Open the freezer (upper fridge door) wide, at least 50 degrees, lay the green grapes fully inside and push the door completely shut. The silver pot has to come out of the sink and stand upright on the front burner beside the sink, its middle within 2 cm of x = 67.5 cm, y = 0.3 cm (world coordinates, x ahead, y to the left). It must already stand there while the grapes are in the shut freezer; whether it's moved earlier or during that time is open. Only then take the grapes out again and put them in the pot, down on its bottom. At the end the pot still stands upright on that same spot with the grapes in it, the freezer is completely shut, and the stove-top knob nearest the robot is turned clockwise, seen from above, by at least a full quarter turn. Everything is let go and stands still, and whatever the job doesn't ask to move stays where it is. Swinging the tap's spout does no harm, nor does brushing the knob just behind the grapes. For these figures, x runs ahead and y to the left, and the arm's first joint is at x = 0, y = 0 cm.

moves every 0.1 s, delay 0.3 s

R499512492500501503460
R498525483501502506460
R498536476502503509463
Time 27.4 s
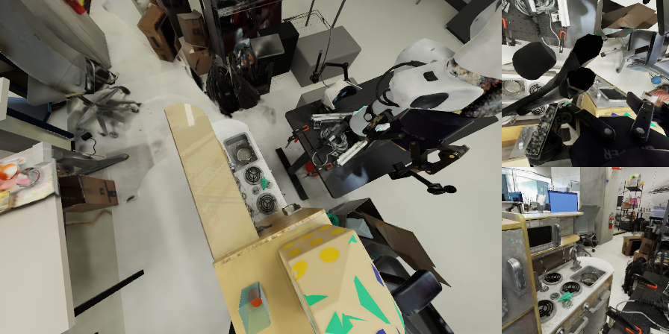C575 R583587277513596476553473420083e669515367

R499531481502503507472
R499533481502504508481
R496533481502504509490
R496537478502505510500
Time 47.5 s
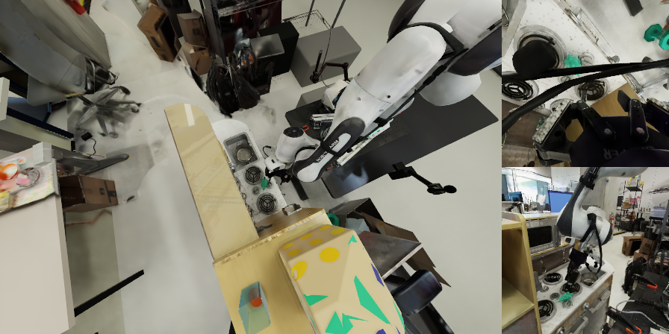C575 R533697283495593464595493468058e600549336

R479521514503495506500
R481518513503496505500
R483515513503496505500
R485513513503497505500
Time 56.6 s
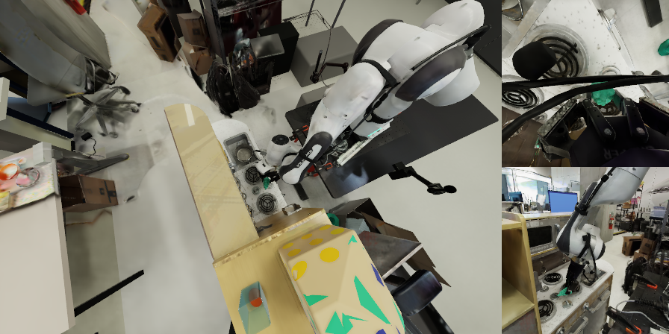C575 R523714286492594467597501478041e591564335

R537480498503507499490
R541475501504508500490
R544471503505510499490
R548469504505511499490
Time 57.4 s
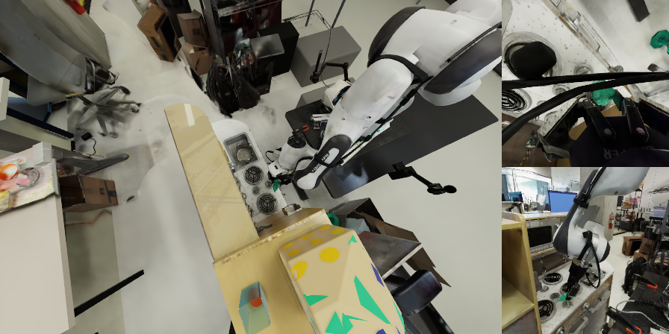C575 R539708282491595469594498467041e596556332

R539473506504509500490
R539471502504510501490
R540470500504511501490
R543469498503513501490
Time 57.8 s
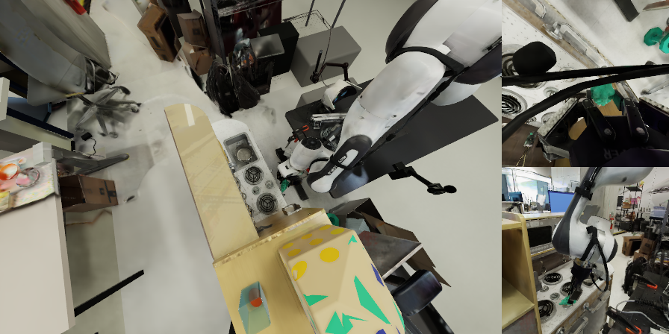C575 R550703280491595471591497460041e602549330

R535472499503510501490
R532471494502511502490
R530470489501512502490
R530469484500514503490
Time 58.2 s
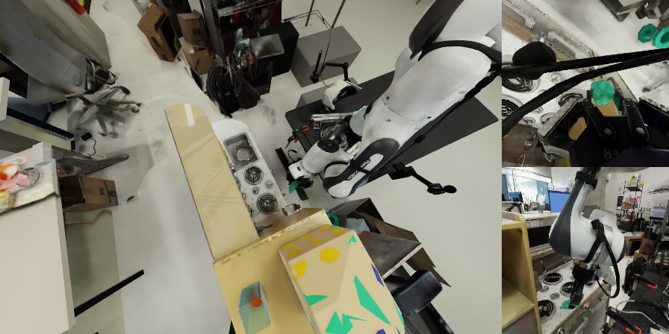C575 R561698277489596474587496451041e610543327

R524474489501511503490
R520474484500511504490
R515475480499512505490e530488491
R514474473497514505490e531490489
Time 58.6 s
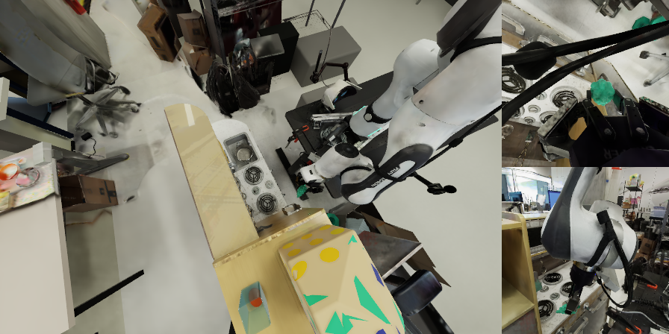C575 R570692271487596475582496443041e618539323

R510478479498511505490
R506479475497510505490
R501480469496511506490e525499486
R498479462495512507490
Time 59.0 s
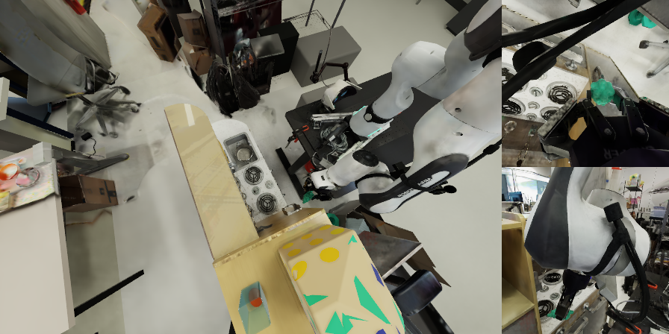C575 R576687262482595475576497435041e626537319

R497483469496510506490
R497485467495510506490
R496488464495510507490e521510480
R493489460495510507490
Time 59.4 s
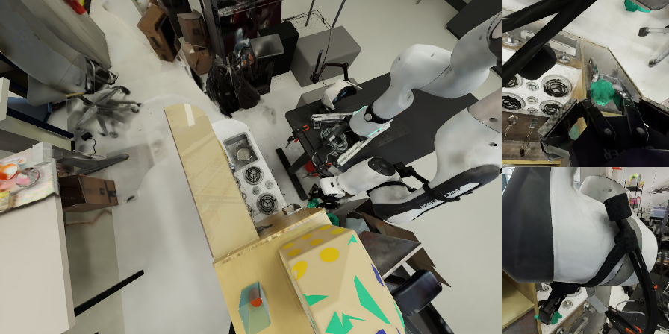C575 R578682252477593472571497429041e634536314

R491492467496508507490
R489495464496504508490e500515484
R487497462494501508490
R500500500500500500490
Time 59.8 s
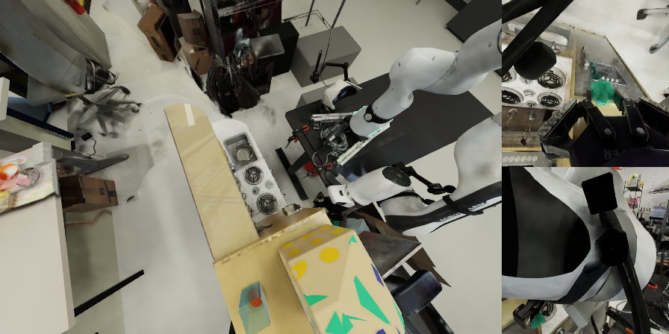C575 R578677241471590469566495425041e641537310

R500500500500500500490
hold
hold
R498499501
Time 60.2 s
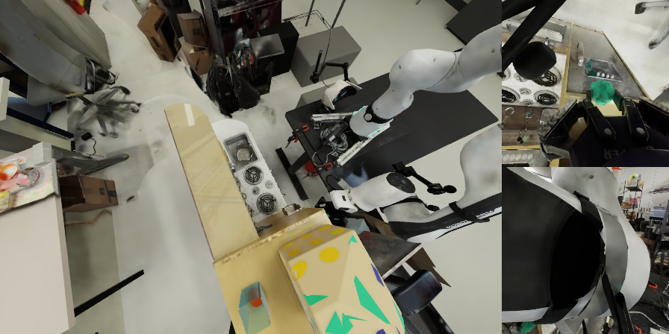C575 R579677237470590468565494424041e644539307

R498499501
R489500501500502498490
R481501501500504494490
R477500494501501498490
R478500487501498503490
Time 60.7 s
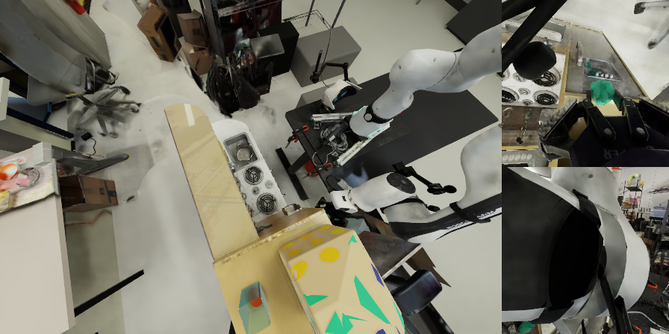C575 R579677237471590468565494424041e644539307

R487501482502495508490
R495502479502493511490
R497501479501492513490
R498500479500491513490
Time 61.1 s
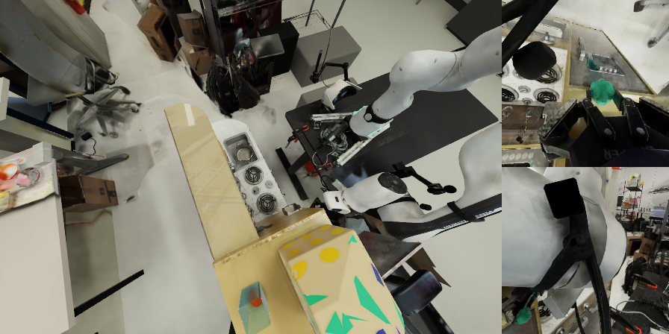C575 R573675235472590467565492424041e645540306

R495500479499491512490
R489498480498491511490
R483498476496491510490
R482499471494491509490
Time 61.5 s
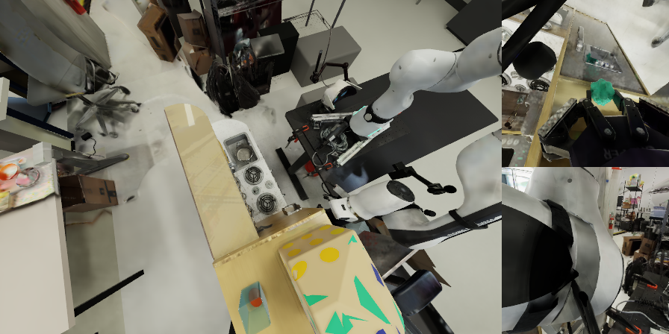C575 R574675228465587465572500430041e642543304

R481502467491491507490
R481503464489492506490
R481504464488493504490
R482504466488494503490
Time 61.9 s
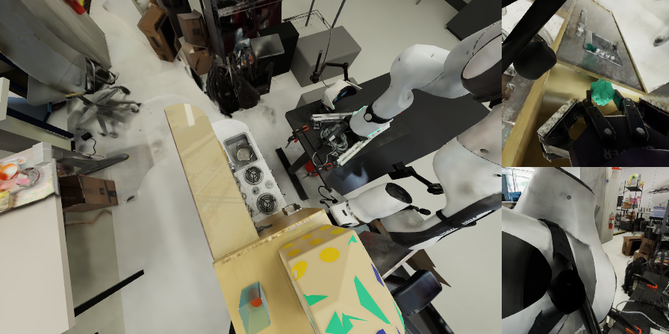C575 R571674222462583458579506439041e629546307

R487502471490496502490
R490501474491497501490e481520500
R494499475492498500490e489516498
R496498476493498500490
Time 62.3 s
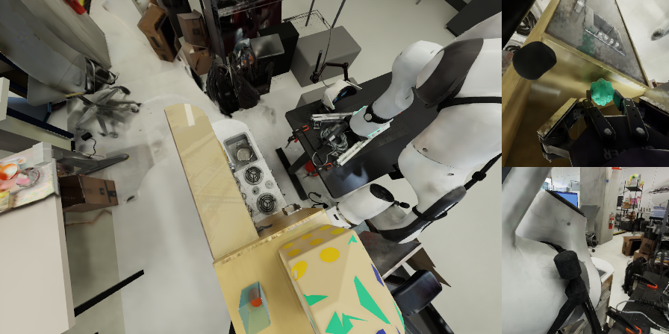C575 R565676214463577449584505446041e617553309

R497499480494499500490
R497498484495500500490
R497499486496500500490
R496500487496500499490
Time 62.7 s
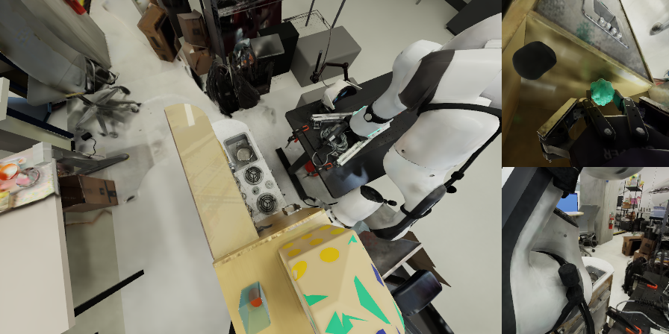C575 R563677209464574444586503449041e613557309

R496501487496500499490
R496503487497500499490
R498503489497500499490
R500503491
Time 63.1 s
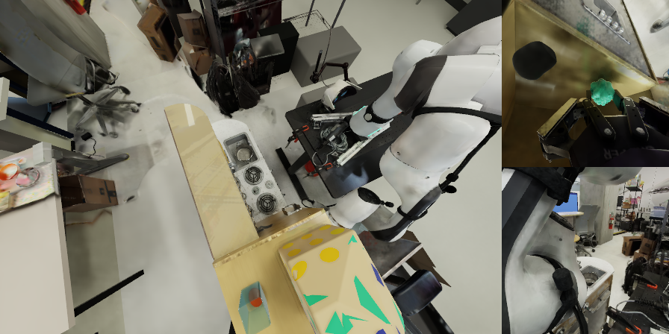C575 R561678207464573443586503449041e612559309

R502503493
R503503494
R503503495
R503503496
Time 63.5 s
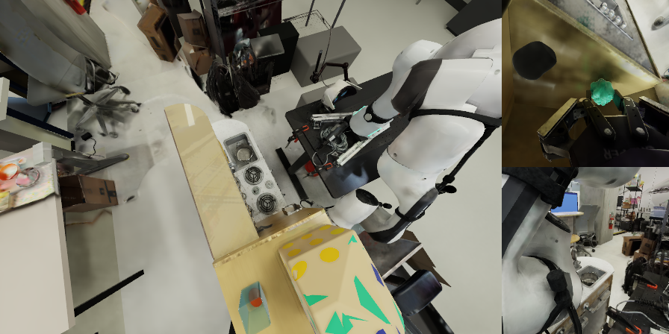C575 R560678205463573442586503449041e611561308

R502503498
R502503499
R502503500
R502503500
